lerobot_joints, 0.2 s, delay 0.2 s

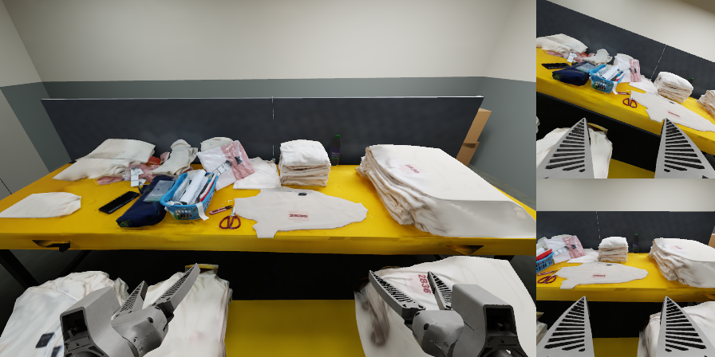R joints -127 4 8 -164 5 -17 5, 352 -267 215, 94 -2 -34, -2 -100 0, 119. L joints 125 -18 -8 -165 -16 25 -14, 356 253 214, 94 -1 -34, 10 -94 32, 119. Base. Camera 45 26 651, 87 0 -50, 0 -100 -1
{"right_j1.pos": -127.1, "right_j2.pos": 4.2, "right_j3.pos": 8.4, "right_j4.pos": -164.3, "right_j5.pos": 5.4, "right_j6.pos": -17.0, "right_j7.pos": 5.3, "right_grip.pos": 99, "left_j1.pos": 124.6, "left_j2.pos": -18.3, "left_j3.pos": -7.7, "left_j4.pos": -165.4, "left_j5.pos": -15.7, "left_j6.pos": 24.7, "left_j7.pos": -14.0, "left_grip.pos": 99, "forward.pos": 0.0, "left.pos": 0.0, "turn_left.pos": 0.0}

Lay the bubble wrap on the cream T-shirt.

{"right_j1.pos": -127.1, "right_j2.pos": 4.2, "right_j3.pos": 8.4, "right_j4.pos": -164.3, "right_j5.pos": 5.4, "right_j6.pos": -17.0, "right_j7.pos": 5.3, "right_grip.pos": 99, "left_j1.pos": 124.6, "left_j2.pos": -18.3, "left_j3.pos": -7.7, "left_j4.pos": -165.4, "left_j5.pos": -15.7, "left_j6.pos": 24.7, "left_j7.pos": -14.1, "left_grip.pos": 99, "forward.pos": 20.4, "left.pos": -2.3, "turn_left.pos": 0.0}
